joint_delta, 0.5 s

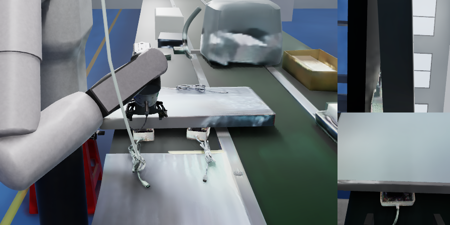R joints 3 34 -40 -126 -8 42 57, 217 57 95, -2 73 -69, 100 3 0, 70. L joints 69 5 20 -90 -98 -15 -71, 81 144 45, 100 0 -1, 1 8 100, 61. Camera 236 -973 506, 4 93 -36, 100 -4 0

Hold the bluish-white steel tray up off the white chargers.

L483516512478493488531495
